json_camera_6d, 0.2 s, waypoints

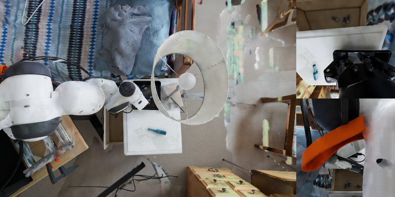R -63 2 1141, 8 13 99, 3 -99 13, 44. Camera 1230, 0 -11 -99
{"arm": {"position": [-0.063, 0.002, 1.141], "rotation": [-0.996, -0.023, 0.081, 0.033, -0.991, 0.127], "gripper": 0.044}}

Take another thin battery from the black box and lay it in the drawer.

{"arm": {"position": [-0.070, 0.001, 1.101], "rotation": [-0.997, -0.025, 0.071, 0.034, -0.991, 0.129], "gripper": 0.003}}
